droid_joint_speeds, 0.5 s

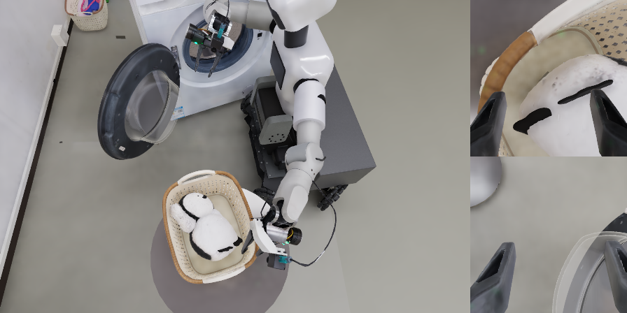R joints -90 -28 55 -17 71 -3 71, 294 24 767, 50 64 -58, 86 -32 39, 41. L joints -77 74 -36 64 -76 26 66, 270 549 682, 52 33 -79, 85 -30 43, 40. Camera 360 616 1438, -13 -40 -91, -97 23 4

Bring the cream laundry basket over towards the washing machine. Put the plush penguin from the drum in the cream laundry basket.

done
